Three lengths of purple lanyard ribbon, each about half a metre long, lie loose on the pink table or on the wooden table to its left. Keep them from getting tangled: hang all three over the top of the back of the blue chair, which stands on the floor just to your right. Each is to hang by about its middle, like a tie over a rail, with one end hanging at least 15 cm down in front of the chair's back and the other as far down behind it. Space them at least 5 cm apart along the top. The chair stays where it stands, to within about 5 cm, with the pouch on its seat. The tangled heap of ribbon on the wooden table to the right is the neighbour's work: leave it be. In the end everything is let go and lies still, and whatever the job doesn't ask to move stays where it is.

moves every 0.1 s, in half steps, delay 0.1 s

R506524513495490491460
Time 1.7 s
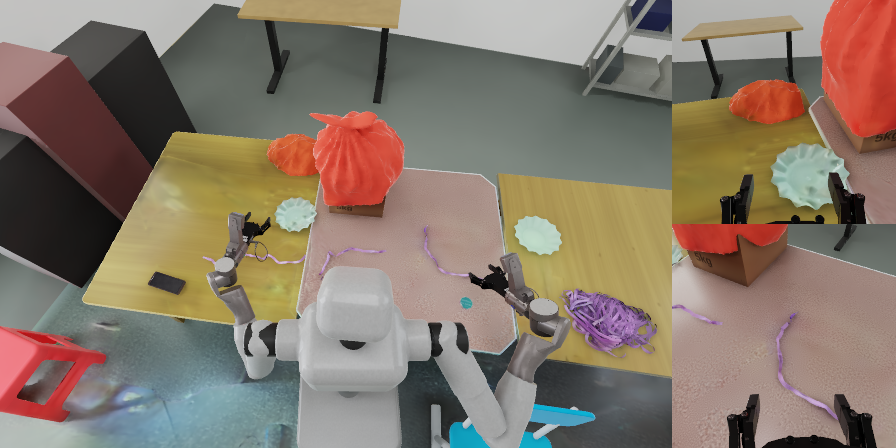C559 R618769364470559575593499537071e605760248 L425765418526525593596503472071e433795294

R512548526489478483460
R521582543480464473472e598424544
R527606557472454464491e619404573
R529618556468448460500
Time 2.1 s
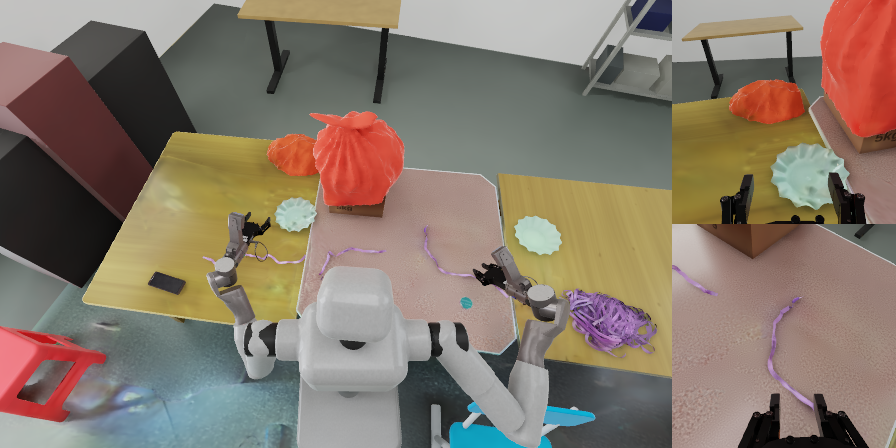C559 R622781371468570564583488555031e617752255 L425765418526525593596503472071e433795294

R529616554470448462500
R523590541470448462500
R519566529468450460500
R511540519470448462500
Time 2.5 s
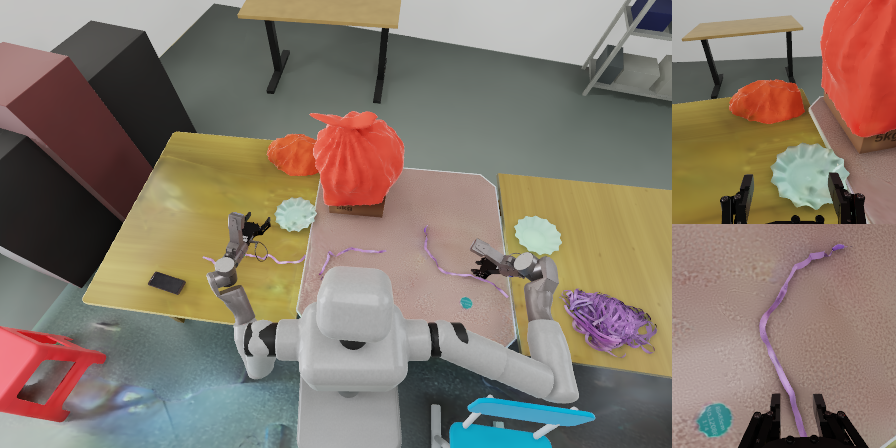C559 R628801381473590535552483584030e634736278 L425765418526525593596503472071e433795294

R507526509470448462500
R505516505472454466500
R503512506475458471500
R503508504483470480500
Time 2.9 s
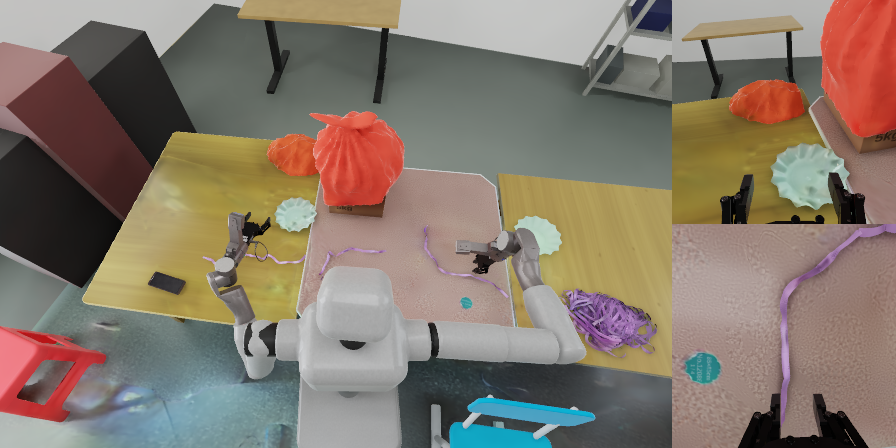C559 R630806383490599508516493598030e639727297 L425765418526525593596503472071e433795294

R502506502488480486500
R502504498493492493500
hold
hold
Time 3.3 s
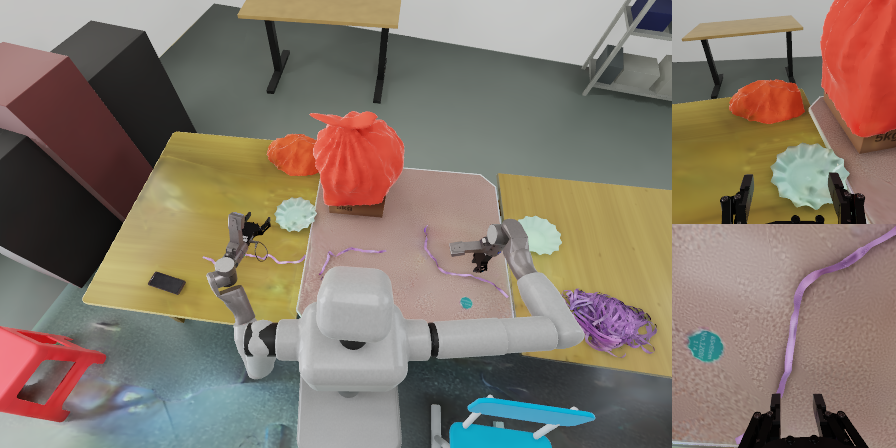C559 R630807384498600501504499600030e638724305 L425765418526525593596503472071e433795294

hold
R497542494
R493580493
R494584487
R496570488
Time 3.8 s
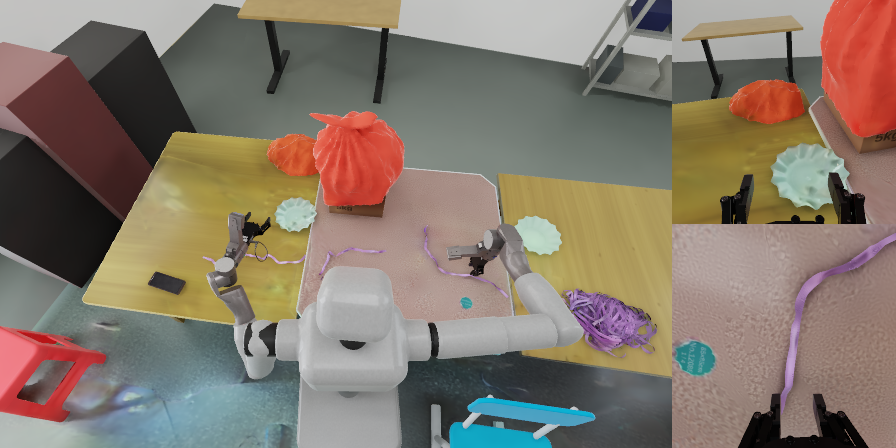C559 R629817383498600501504499600030e638724307 L425765418526525593596503472071e433795294

R497552494
R499542496
R500526498e497486519
R500514498e498484514
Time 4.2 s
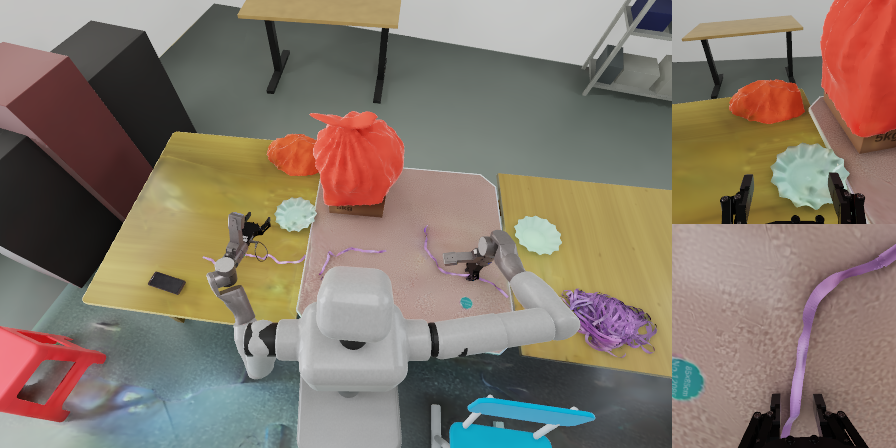C559 R629827382498600500504500600030e638724310 L425765418526525593596503472071e433795294

R503502506
R501504504
hold
hold
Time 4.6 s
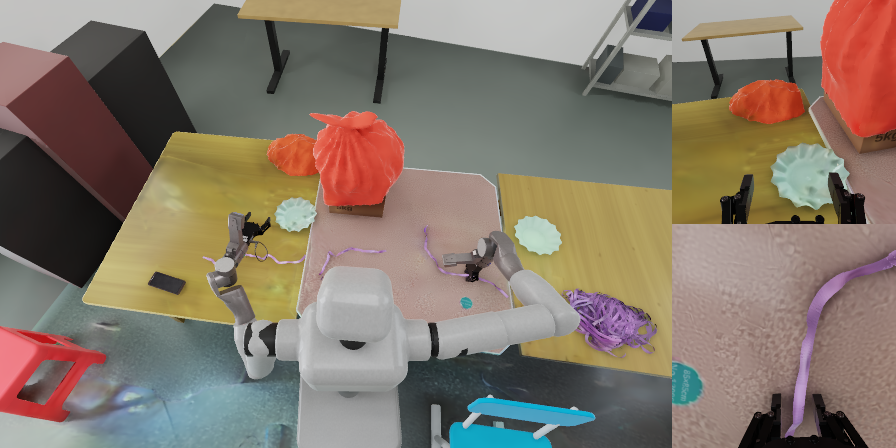C559 R629828382498600500504500600029e637722312 L425765418526525593596503472071e433795294

hold
hold
R500504500500500500489
R500504500500500500489
R500504500500500500486
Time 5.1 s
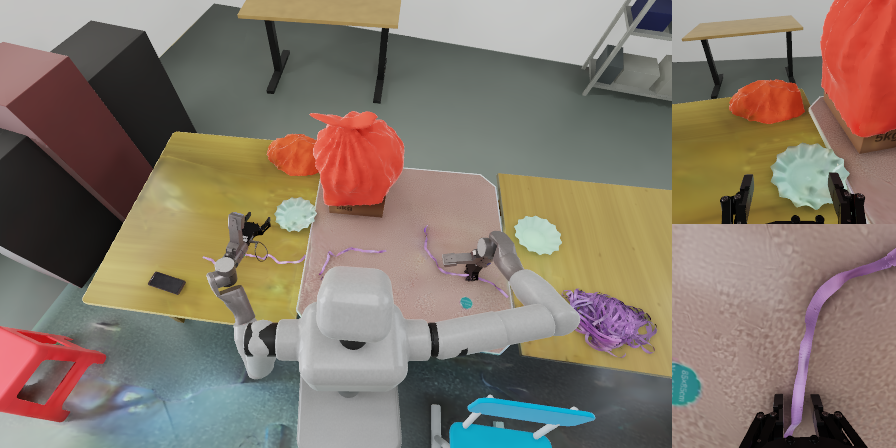C559 R629828383498600500504500600022e637722312 L425765418526525593596503472071e433795294

R500504500500500500491
R500506500500500500492
R498506500
R500506498500498500491
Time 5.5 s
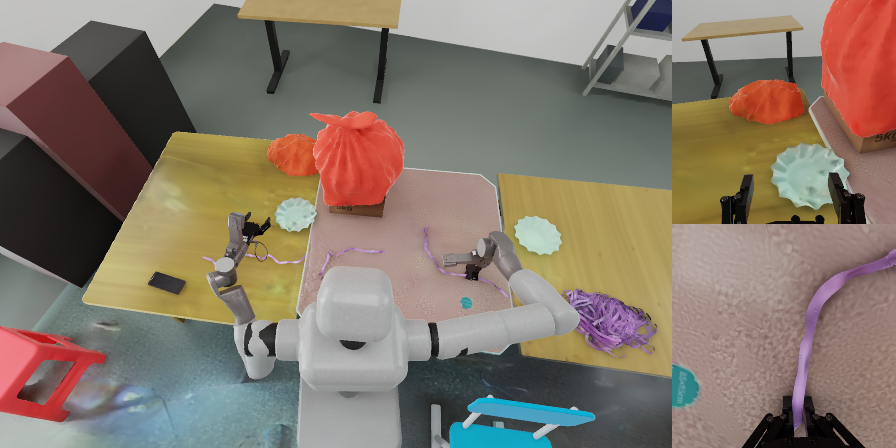C559 R629829383498600500504500600008e637722313 L425765418526525593596503472071e433795294

R500504498500498500493
Re499490504
Re499490504
hold
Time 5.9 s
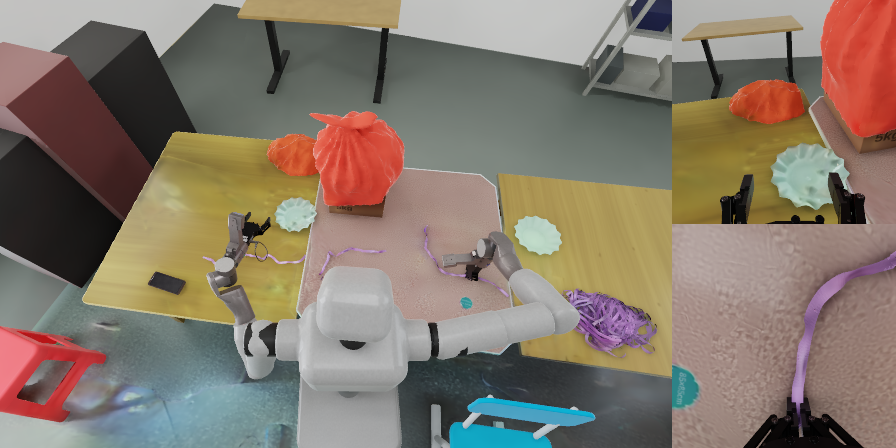C559 R629829382498600500504500600003e637721313 L425765418526525593596503472071e433795294

hold
hold
R500474500
R500444500
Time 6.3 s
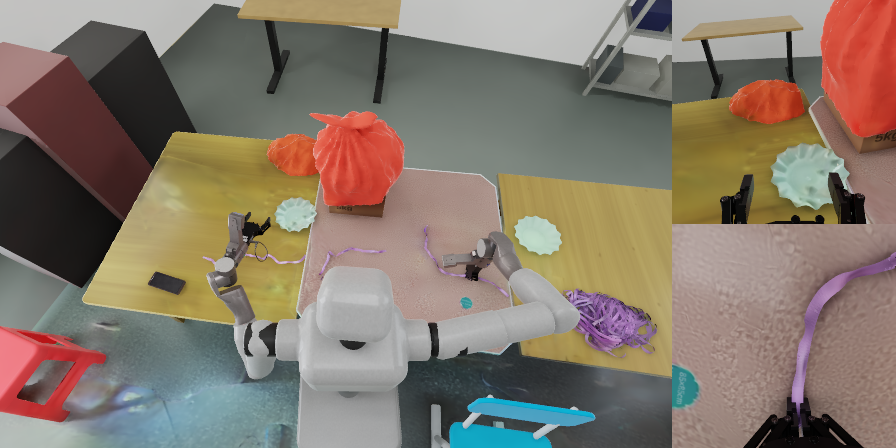C559 R629829382498600499503501600003e637721312 L425765418526525593596503472071e433795294

R503418508509504505498
R508406511518506509498
R523416507536512521498
R537428504549518529498
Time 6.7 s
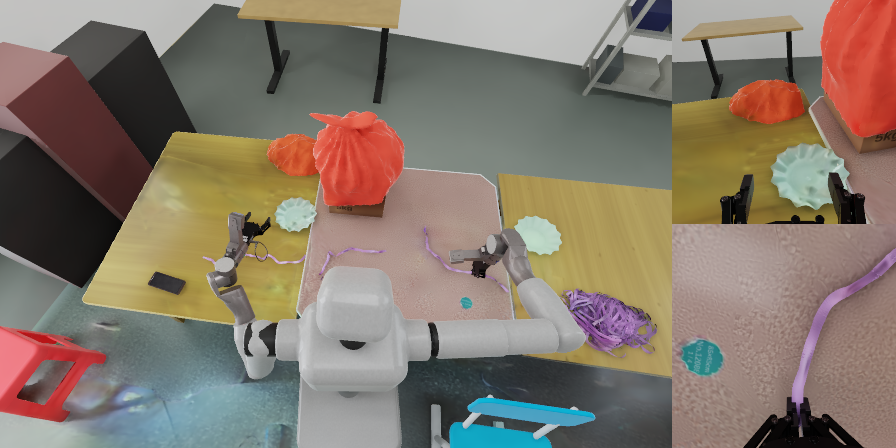C559 R631814381494600506506494600003e638727299 L425765418526525593596503472071e433795294

R541438488549524529498
R536438484546522525498
R530430469540524522498e456540400
R526420458535526519498e453518404
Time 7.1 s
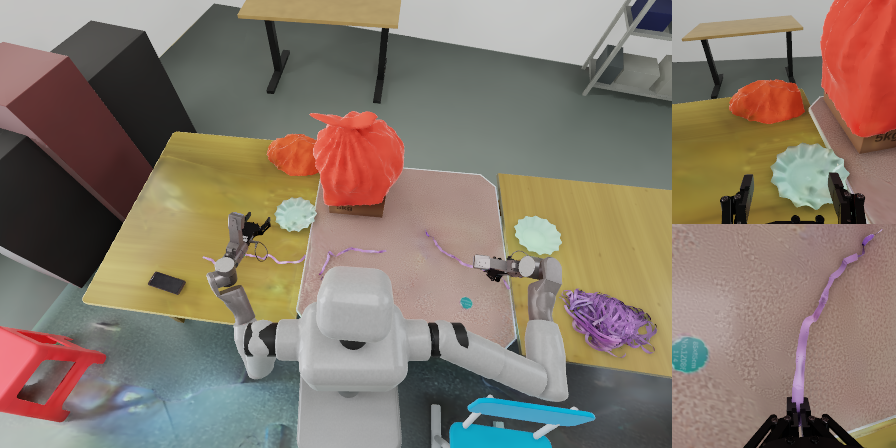C559 R638801378479589540524465591003e631745274 L425765418526525593596503472071e433795294

R521410438528528514498
R513400429524532512498
R512396421522534509498e427504406
R513398413521536505498e421486405
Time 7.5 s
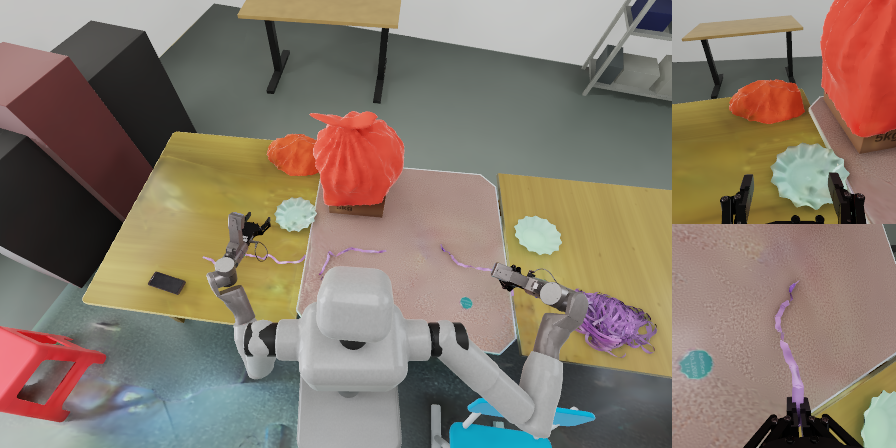C559 R641782366480576561546452575003e619750256 L425765418526525593596503472071e433795294

R518414406514536500498
R518424408510536498498
R513440427508528499498e430470442
R510456444506520497498e443454448
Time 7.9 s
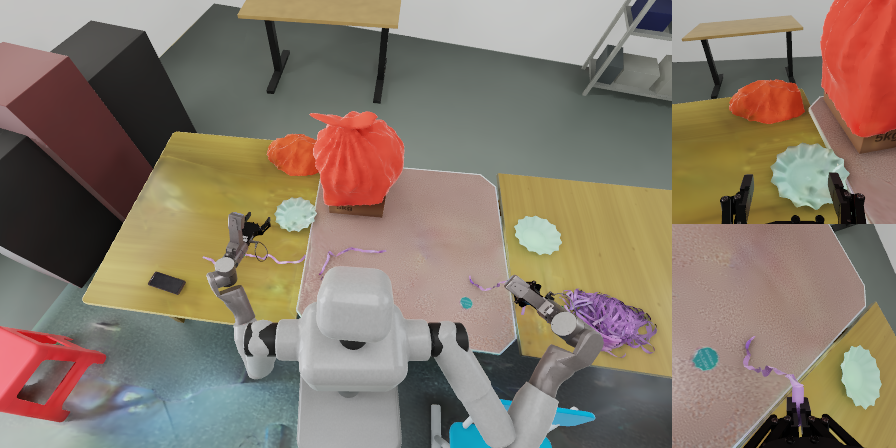C559 R643765349494569572564447556003e604749241 L425765418526525593596503472071e433795294

R507482467499510496498
R504494489
hold
hold
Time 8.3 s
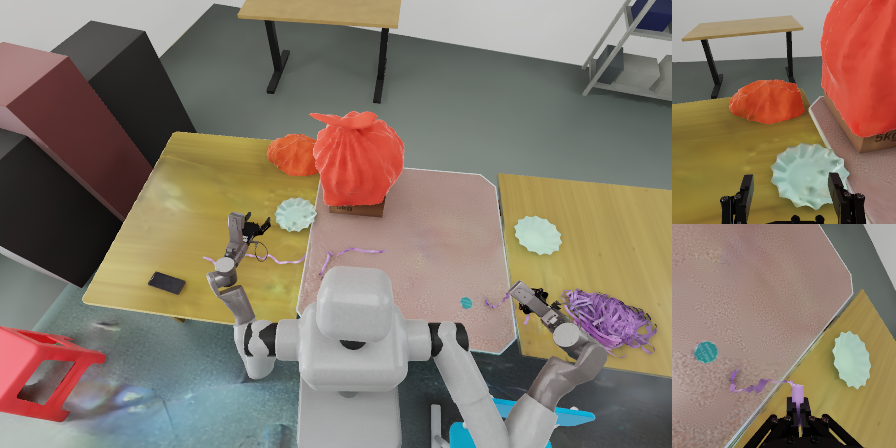C559 R644762343500568573566446551003e598744235 L425765418526525593596503472071e433795294

hold
hold
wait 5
R505484477502510500498
R507468454504518497498
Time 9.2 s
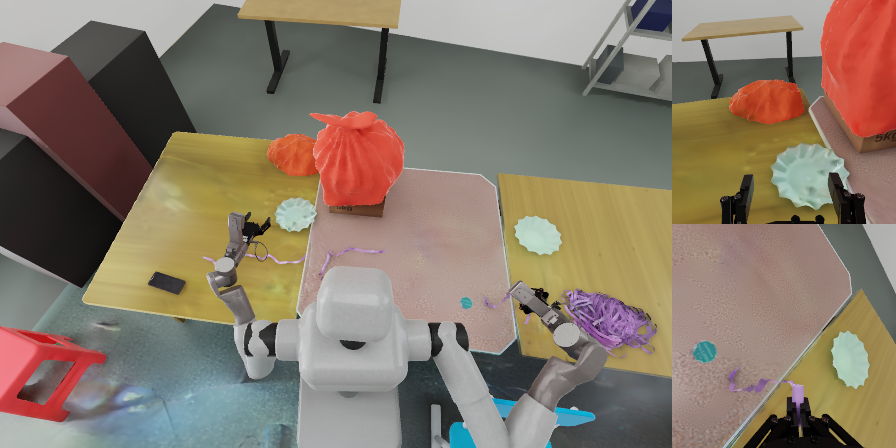C559 R645761343501568573567445550003e596743234 L425765418526525593596503472071e433795294

R514452421503530495498e420478464
R519440398503538495498e401472461
R526442383501542496498
R528444382503542495498
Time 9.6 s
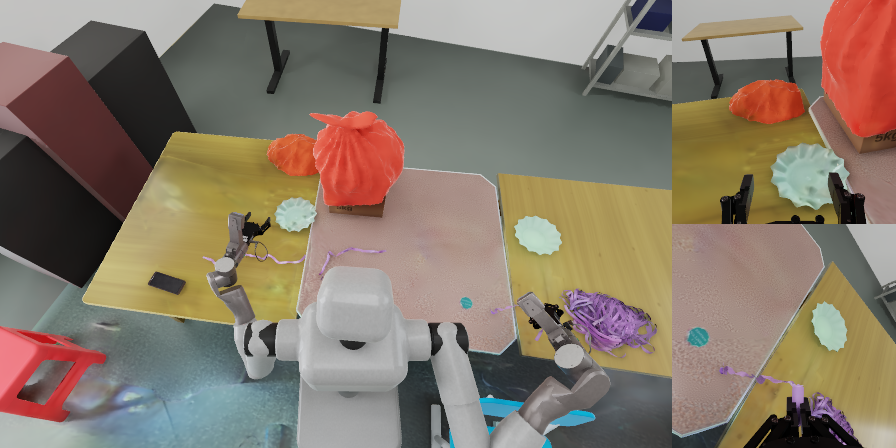C559 R648750326519565573574442533003e581741229 L425765418526525593596503472071e433795294

R541458382503542493498
R550470381501540496498
R568500388500532500498
R579524399498524500498
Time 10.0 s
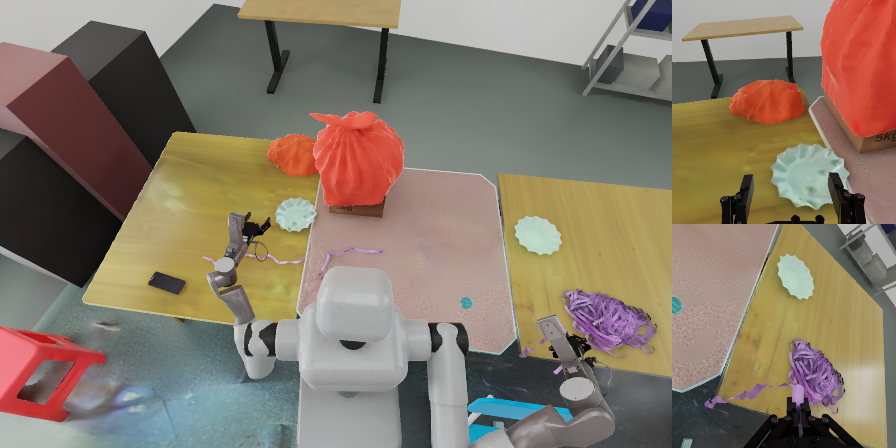C559 R657743303541563566578438511003e568740227 L425765418526525593596503472071e433795294

R586554426499512504498
R589574448499504506498
R588586456497500509498
R586586454495498509498
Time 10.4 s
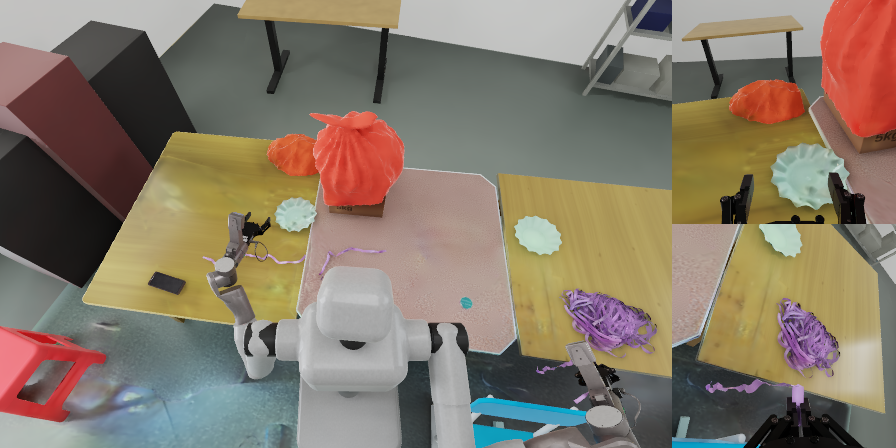C559 R675754287545566561579440506003e573741227 L425765418526525593596503472071e433795294

R568572443495502507498
R552560431495506507498
R530542417495510505498e505480495
R512528409495512505498e491474491
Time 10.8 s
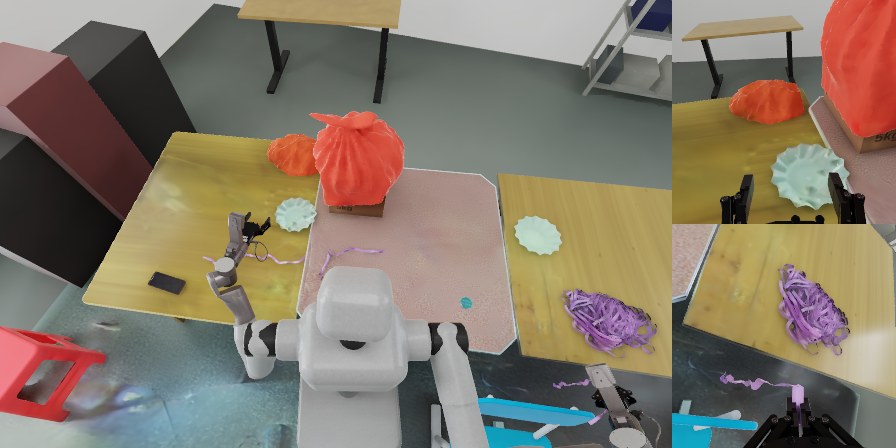C559 R688767275544569557582443507003e581741228 L425765418526525593596503472071e433795294

R500518397492514503498
R494514398492514503498
R493524402493514505498
R496532408493514505498
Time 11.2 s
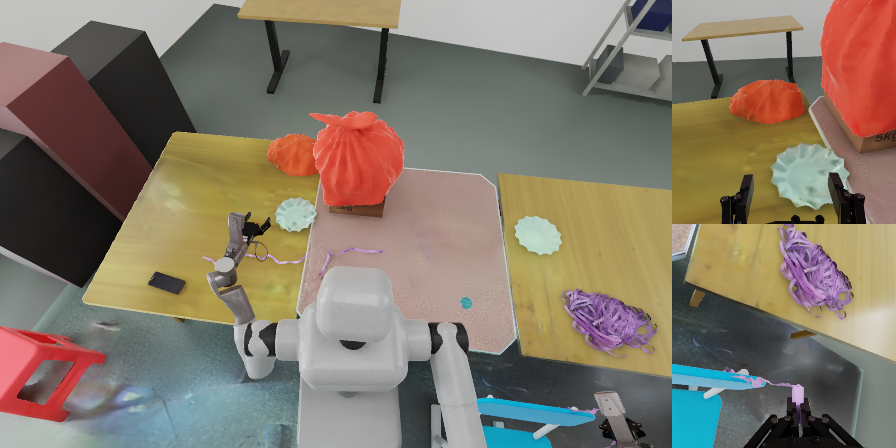C559 R688770255547573550583444503003e578738227 L425765418526525593596503472071e433795294

R496562446495510507498
R497586482498504510498
R498598512500500512498
R502596524500500510498
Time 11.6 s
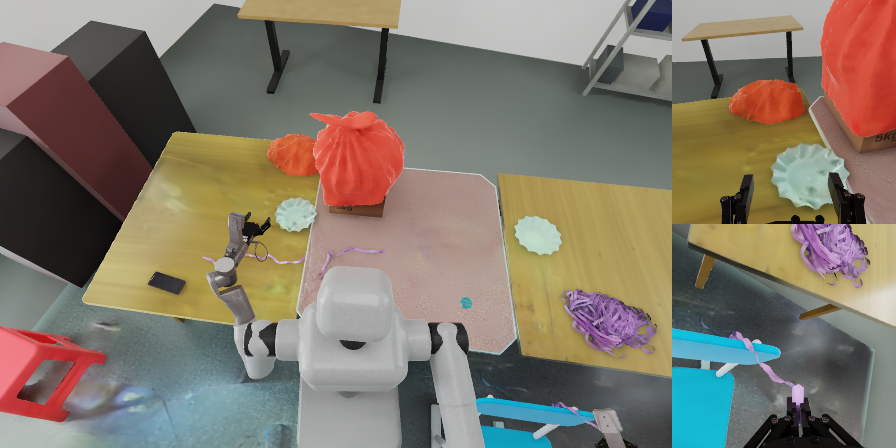C559 R687783245546577544586448500003e578740228 L425765418526525593596503472071e433795294

R500596526502498510498
R499598522502498512498e522518509
R498592516502498512498e524512508
R495588509500498512498
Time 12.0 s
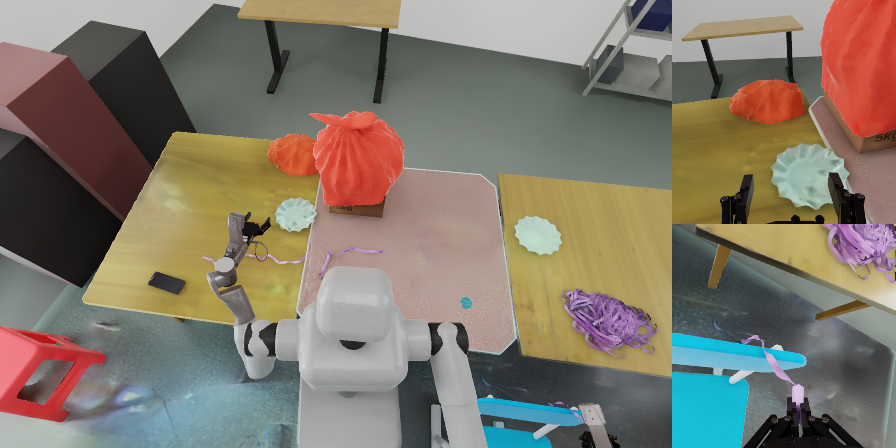C559 R688802250541580545589454501003e581745230 L425765418526525593596503472071e433795294

R496584501500500510498
R498580498499500508498
R497578492499498508498
R496578486500498510498
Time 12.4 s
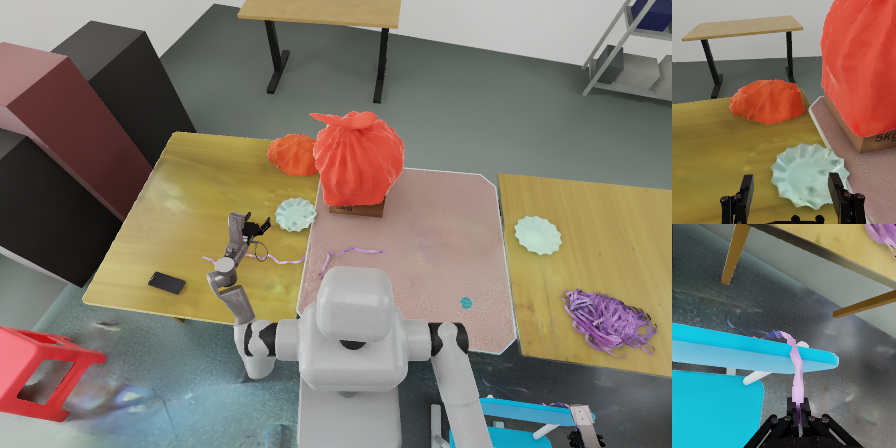C559 R687818249535582544591459502003e586749232 L425765418526525593596503472071e433795294

R496564486502500510498e533506515
R496550490501500506498e528500512
R497530492
R498512498
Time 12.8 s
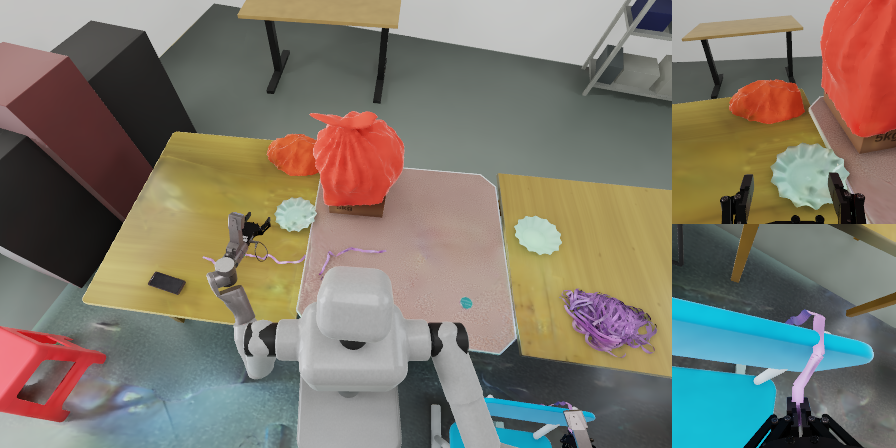C559 R687829246531584545593464503003e592751235 L425765418526525593596503472071e433795294

R500504502
hold
R498504502
R498504500
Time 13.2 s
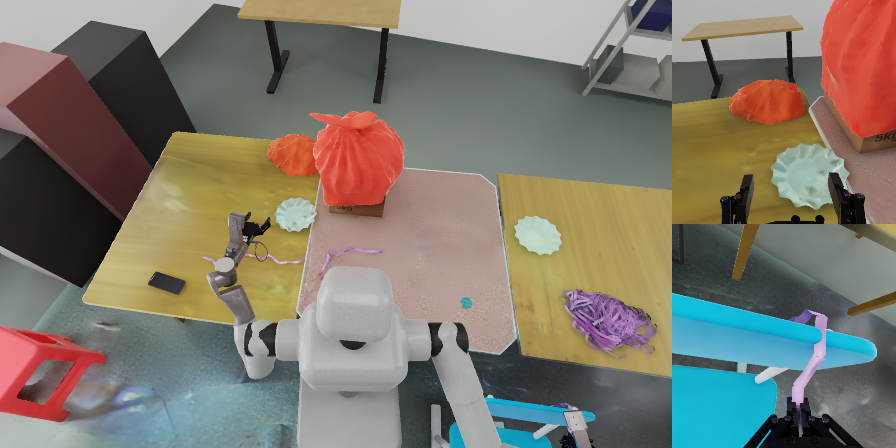C559 R687829246531584545593464503003e592751235 L425765418526525593596503472071e433795294

hold
hold
hold
hold
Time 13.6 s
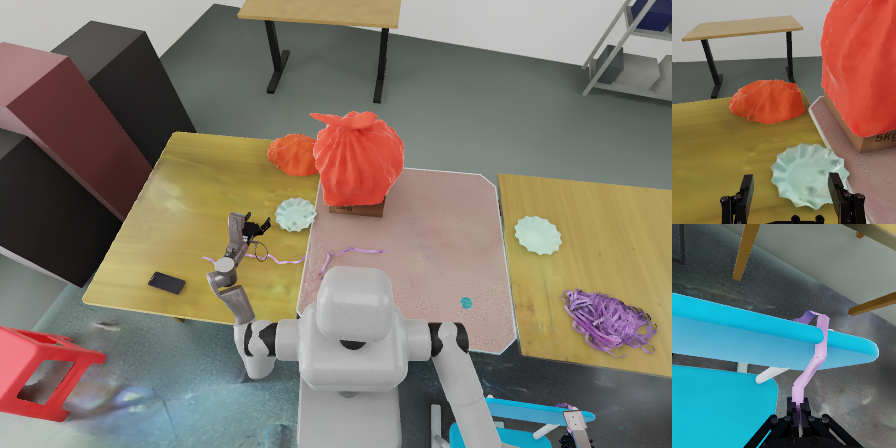C559 R687830246531584545593464503003e592751235 L425765418526525593596503472071e433795294

hold
hold
hold
hold
